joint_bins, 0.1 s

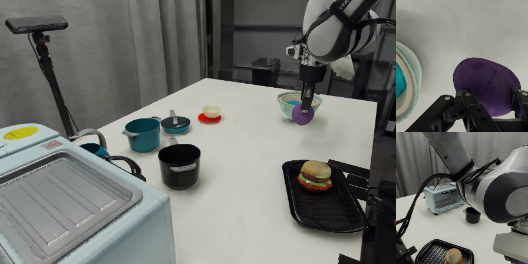R joints -41 12 4 -134 -13 153 -37, 436 -337 111, 4 -16 -99, -21 96 -17, 39. Camera 294 501 445, 49 -74 -45, -84 -54 -3

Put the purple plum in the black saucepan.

132 127 130 130 129 123 137 112
